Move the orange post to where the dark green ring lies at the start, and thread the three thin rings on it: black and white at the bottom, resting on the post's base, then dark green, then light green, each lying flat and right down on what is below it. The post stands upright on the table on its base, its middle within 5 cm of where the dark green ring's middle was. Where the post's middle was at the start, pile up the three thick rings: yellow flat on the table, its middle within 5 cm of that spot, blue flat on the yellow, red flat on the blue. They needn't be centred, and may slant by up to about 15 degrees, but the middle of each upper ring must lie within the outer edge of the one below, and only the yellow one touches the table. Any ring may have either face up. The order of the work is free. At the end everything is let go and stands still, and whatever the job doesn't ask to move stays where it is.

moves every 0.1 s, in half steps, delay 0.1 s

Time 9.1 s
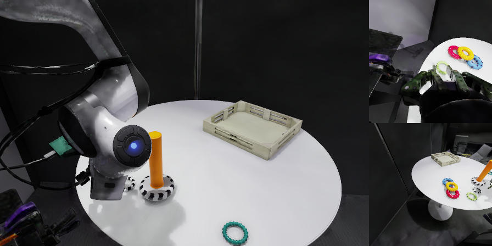C529 R438611387453560565571482568036e418464331

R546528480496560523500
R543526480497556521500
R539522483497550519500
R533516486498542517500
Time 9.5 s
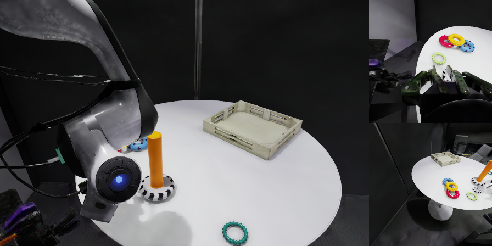C529 R445616383466559574587491548036e422467332

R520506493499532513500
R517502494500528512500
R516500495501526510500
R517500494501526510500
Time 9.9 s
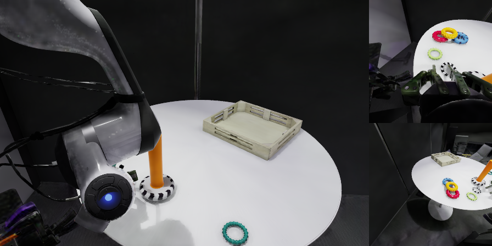C529 R448619382472558576593495537036e425469332

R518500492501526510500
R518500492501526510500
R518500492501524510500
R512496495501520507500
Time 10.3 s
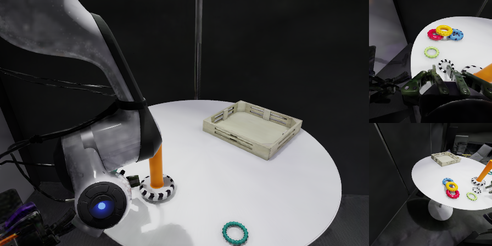C529 R451620381477558578596498529036e426470332

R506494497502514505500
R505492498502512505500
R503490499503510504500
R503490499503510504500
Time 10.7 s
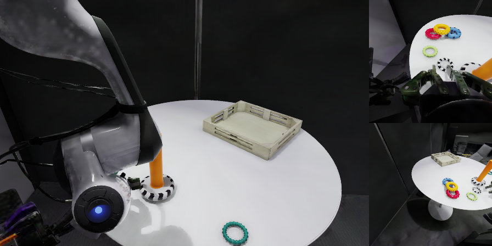C529 R451621381479558578596500527036e427470332

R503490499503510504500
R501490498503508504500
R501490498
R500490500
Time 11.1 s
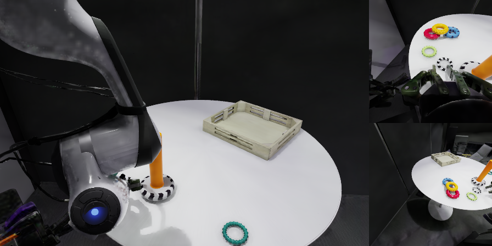C529 R451621381480558579597501523036e427470332

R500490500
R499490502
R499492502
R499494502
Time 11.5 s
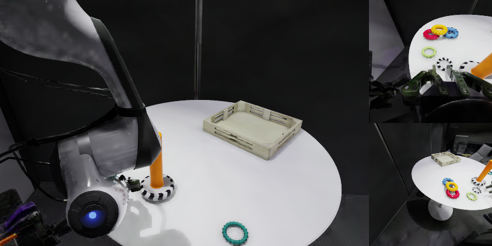C529 R451620381481557580597501522036e427470332

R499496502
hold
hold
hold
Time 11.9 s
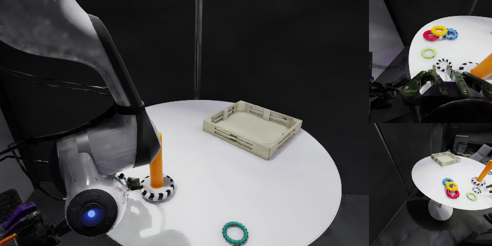C529 R452619381481557580598501522036e426469331

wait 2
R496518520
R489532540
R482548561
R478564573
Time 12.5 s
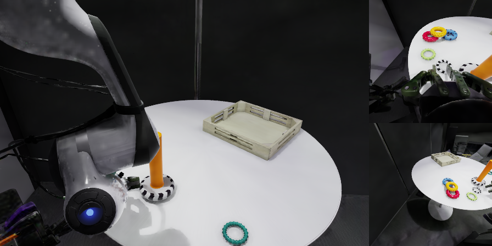C529 R451619385482555581598502520036e426470333

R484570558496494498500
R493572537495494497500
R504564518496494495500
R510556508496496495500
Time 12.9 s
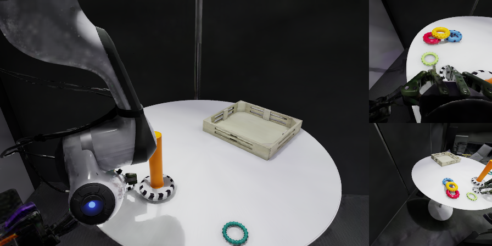C529 R447625392481555581598503521036e428474338

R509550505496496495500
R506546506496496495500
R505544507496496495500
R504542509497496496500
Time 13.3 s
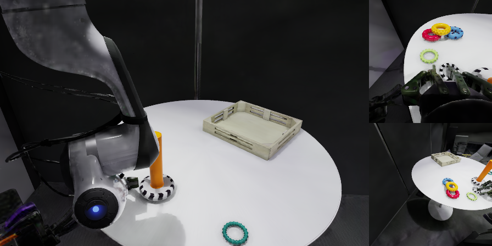C529 R448628392481556581598502521036e430477340

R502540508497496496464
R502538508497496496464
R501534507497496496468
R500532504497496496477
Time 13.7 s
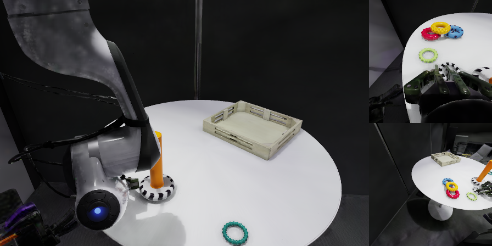C529 R449629392481555581598502521014e431478340

R498532504497496496486
R496532503496496495490
R498496499496496495490
R498458495496496498490
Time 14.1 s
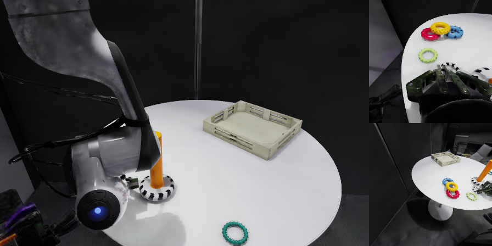C529 R449629393482555581598501521010e431477340

R486458467
R471458441
R464462425
R458482415
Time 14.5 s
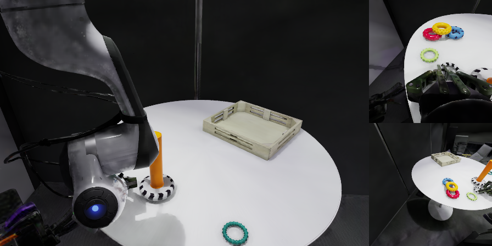C529 R447627388481557580597501522010e430475338

R457498412
R469502437
R477502462
R488502484
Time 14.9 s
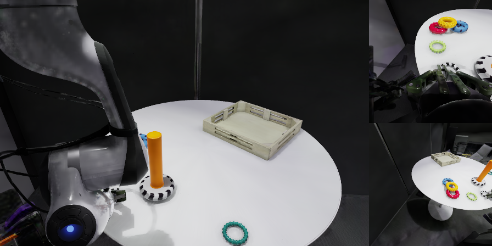C529 R442629378482558579598501521010e430474336

R492504493
R494504494503498499526
R496506495502498501526
R497506494502498501526
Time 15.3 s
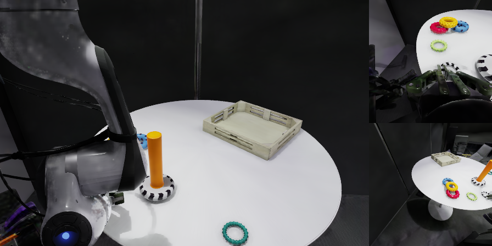C529 R442629378482558580598501522014e431475336

R498504495502498501522
R503470490502498501517
R507436488500498500508
R520436477501498498540
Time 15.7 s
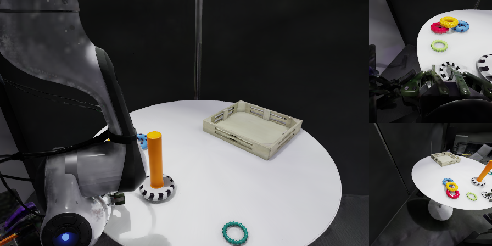C529 R441629378481558579597501523040e431474335

R527438472502500501540
R527450467502502501540
R522464469501502503536
R515472472501502503527
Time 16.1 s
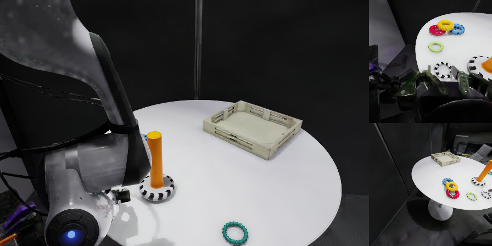C529 R446624374481558580597500523069e429471332

R510476478501502503518
R510476482503500504509
R512474486
R515474485
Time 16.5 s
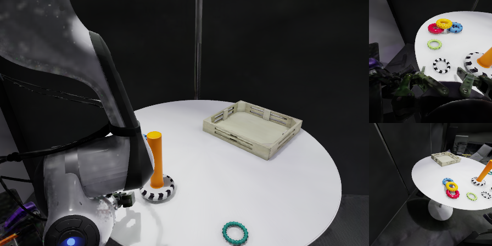C529 R448624371481558579597500523088e429471330

R515474490
R513476493
R508476498
R504478500
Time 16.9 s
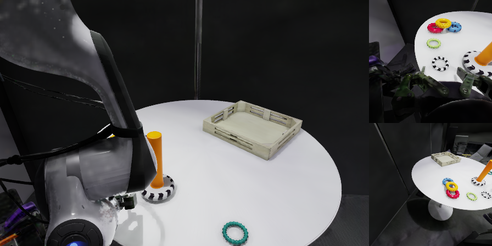C529 R449623369481558579597500523088e430471329

R504478502
R504478502
R504480500
R504482500
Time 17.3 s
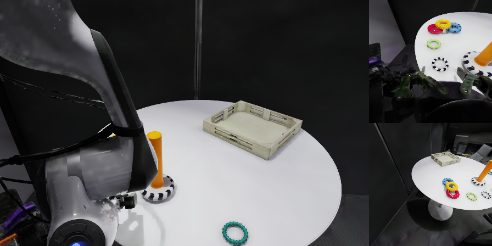C529 R449622370480557580597501523088e429471329

R503488499
R498494499
R494498499
R492502498
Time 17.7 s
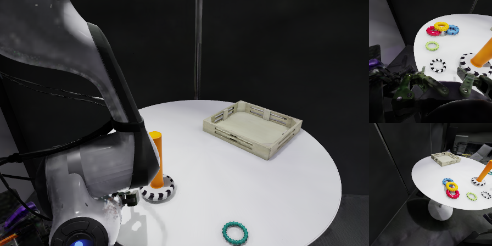C529 R450620370481557580597501523088e428470328

R492502498
R494502499
hold
hold
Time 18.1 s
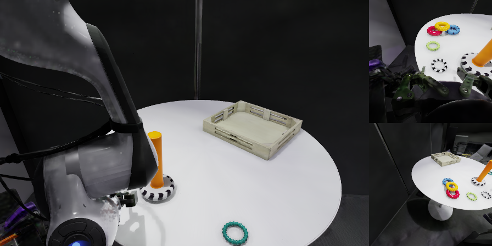C529 R449621369480557580597502523088e428470328

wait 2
R499514522
R496530544
R495546563
R492562576
R495570559496498498495
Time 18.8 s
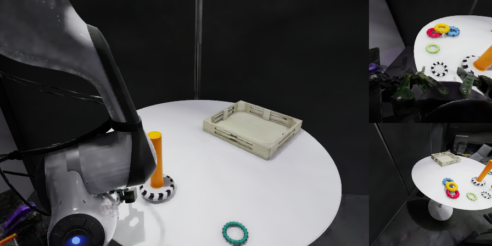C529 R448621376481555581598501522088e429471330

R498572540494498499495
R504566518494500499500
R510560508495500497500
R510554503495500497500
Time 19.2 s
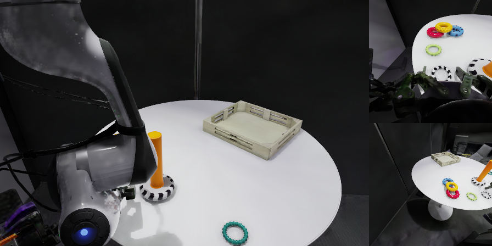C529 R447627380480555581597502523083e432475335

R509550505495500497500
R509546505495500497494
R508544507496500498494
R506542506496500498488
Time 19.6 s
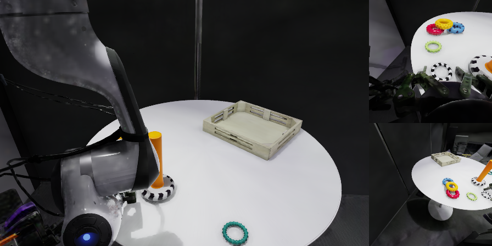C529 R447629380480556581597502523076e434477336

R505540507496500498492
R505534507496500498461
R502532505496500498467
R503532504496502498460
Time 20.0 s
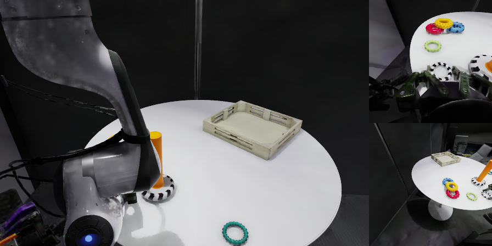C529 R448630381480555581597501523060e434478336

R504534502495502497460
R502498501495502497460
R499460502494500499460
R500418500490498497490
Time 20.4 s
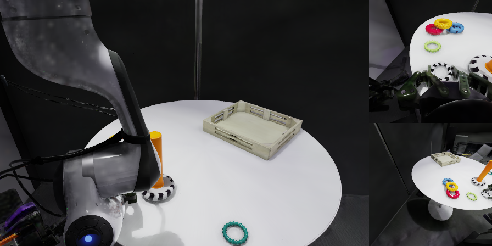C529 R448629381481555581597501523060e432475335

R500378500485494494490
R506356501474488490490
R508344502463484484490
R510342503458482481490
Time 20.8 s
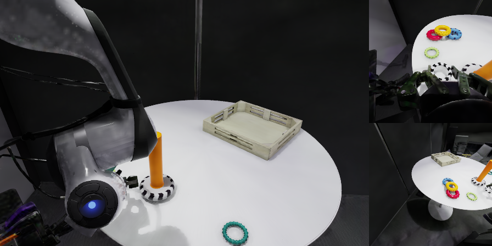C529 R450616381478561576596501528060e421466329

R509342505455482478490
R515350506456482476490
R519362506458482477490
R540378511458482477490
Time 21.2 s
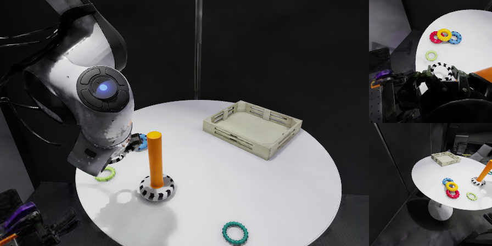C529 R453591382476580555591499541060e396454314

R559394514458484477490
R580420521461484479490
R587444528465486485490
R583468528469488490490
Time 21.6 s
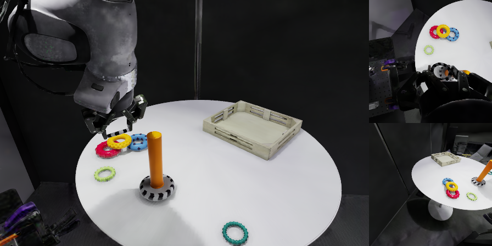C529 R461576382483592536586496550060e386452308

R563490523479492497490
R556508526486494501490
R552520526491496504490
R550522525493498505490
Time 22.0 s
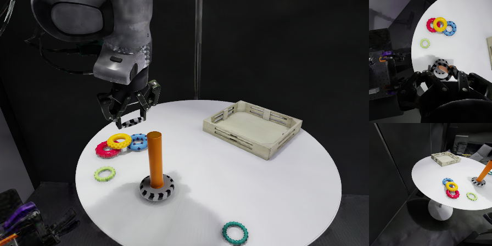C529 R469573384486595528585497553060e389453310

R547520526494498506490
R540518527495498504490
R534516526495498504490
R530514524495496504490
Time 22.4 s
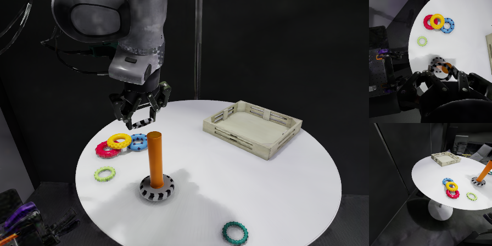C529 R474574385486595527585498553060e393453314

R529514523495496504490
R530514521
R527514522
R520514518
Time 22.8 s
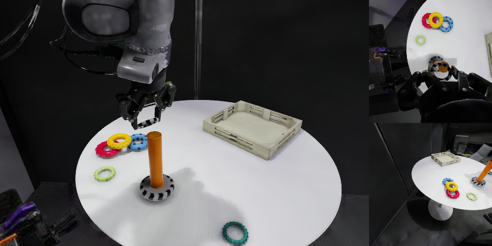C529 R477574386486596526584498554060e396454315

R515512518
R512512516
R509510516
R507510516
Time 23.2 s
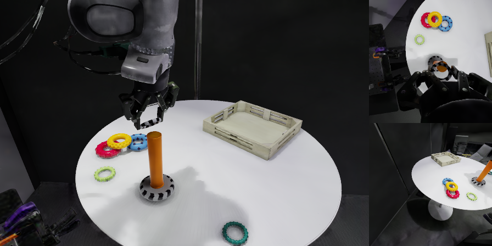C529 R478575386486596526584498554060e397454317

R507510516
R508510514
R505510512
R502506508
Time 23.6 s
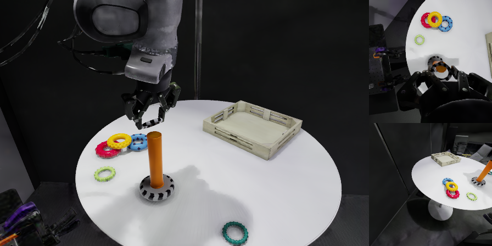C529 R479576387484596525584500554060e399455318

R500502504
hold
R496496498
R496496498
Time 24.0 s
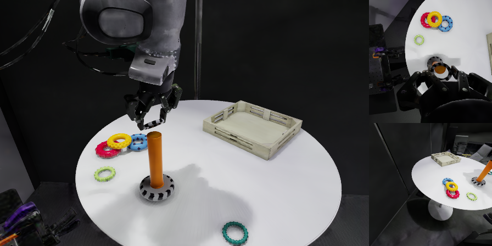C529 R479576388483596524584501555060e400455319

R496496498
R496496498
R496496498
R496496498
R496496498
R497496496
R496498495
R496500495
R495502497
R495502497
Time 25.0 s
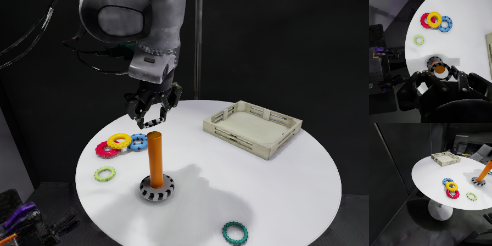C529 R479576388483596525584500555060e400455319

R496502498
hold
hold
hold
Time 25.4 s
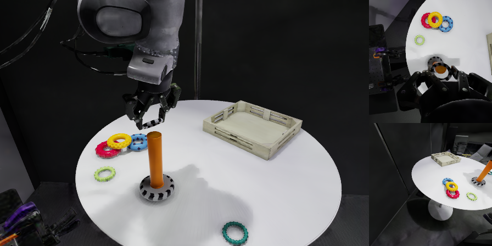C529 R478576388483595524584501555060e399455318

R500504516
R500508530
R499522531
R500536530
R505550523
R508560518
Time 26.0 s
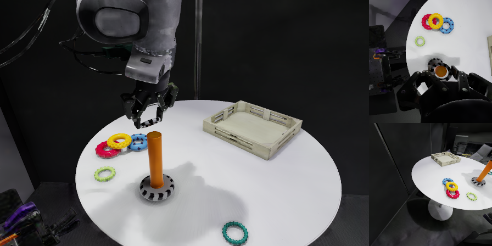C529 R477577390483596524583501556060e400455319

R510556515
R513548514
R517534507504502500490
R520524502507500499490
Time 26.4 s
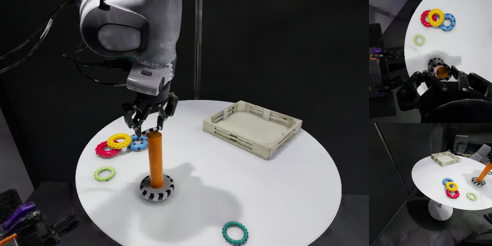C529 R477584390483596523584502554060e403456321

R522516498517500507490
R523512495527500513490
R522510494537500520490
R520510493540500527490
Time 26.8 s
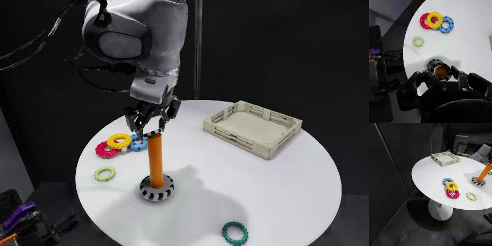C529 R478584389480593531584500554060e404457322

R519508499544498529490
R520508509545498530490
R522510514548498529490
R523514517548498529490
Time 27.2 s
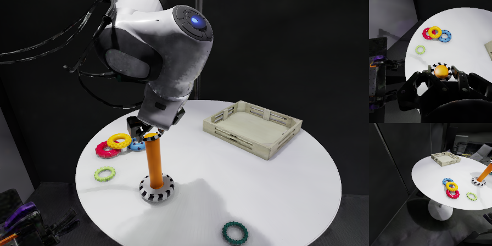C529 R477583387466579551584501554060e411459321

R523520517546498528490
R523526517545500527490
R523538520531500519490
R523550520519500511490
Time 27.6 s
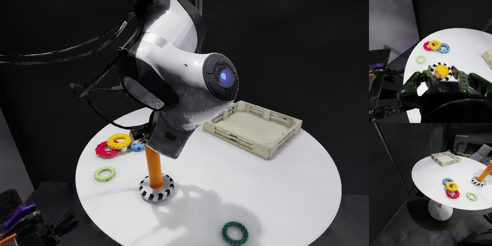C529 R477585387456561566584502554060e420463322

R526566523511500506490
R527576526506500501490
R526590523
R526606519
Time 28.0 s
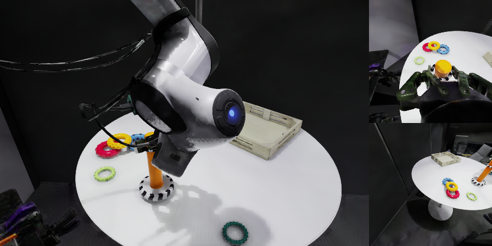C529 R477592388454557568584502555060e427468324

R526592515
R525600514
R523598513
R523588513
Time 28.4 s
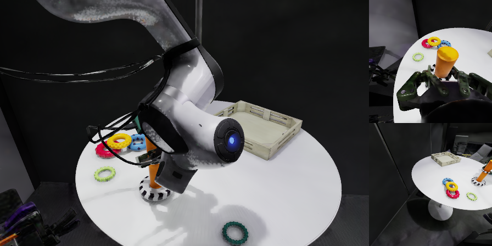C529 R478603389454556569584502555060e433473327

R522584510
R520578509
R520572509
R520564509
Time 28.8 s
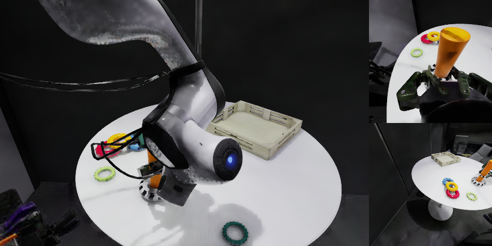C529 R478612389454556569584502555060e438478329

R518556508
R518552508
R519548506
R518546505
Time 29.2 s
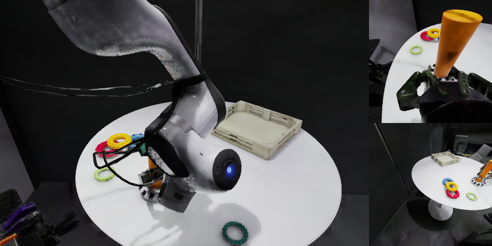C529 R478616389453556568583502555060e440481330

R518546505
R516546504
R518542505499502497528
R518536505499502497528
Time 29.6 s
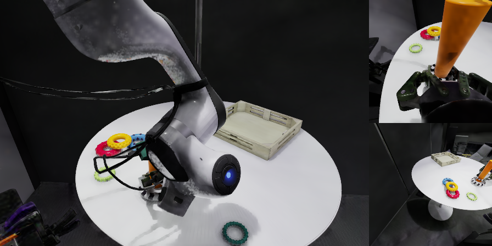C529 R478618389453556568583502555060e441482330

R518532505499502497528
R518528505500502496520
R518526505500502496512
R516526504
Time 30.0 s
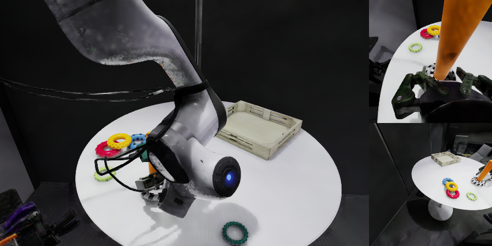C529 R478619389453556569583502555088e442483331

R513524505
R510520503
R505512503
R502504501
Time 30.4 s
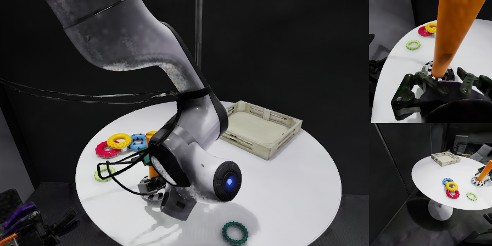C529 R480622390455556569584501554088e444485331

hold
R499496502
R497496501
R497496501
R496496498
R496496498
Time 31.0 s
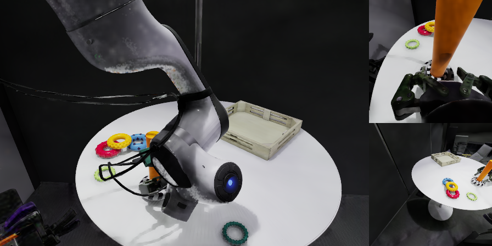C529 R480623390455557569584500555088e444486331

R499496497
R499496497
R499496497
R497496496
R497496496
R497496496
R496496498
R496498498
R496498498
R496500498
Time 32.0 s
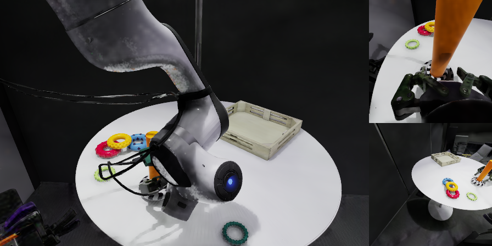C529 R480622390455557569584500555088e444486331

hold
hold
hold
hold
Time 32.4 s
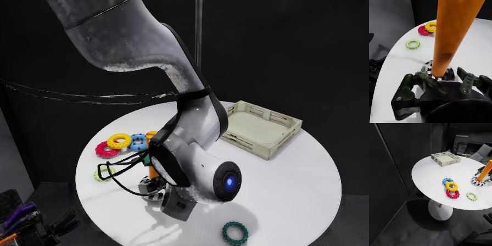C529 R480622390455557569584501555088e443485331

R518480476
R535462449
R554458432
R561458422501502503500
R567466425
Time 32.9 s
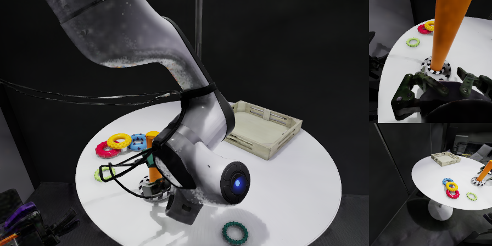C529 R486618382457558569585499553088e443484329

R569484429502502505500
R572498432502502505500
R575508434501502507500
R555516455501500507500
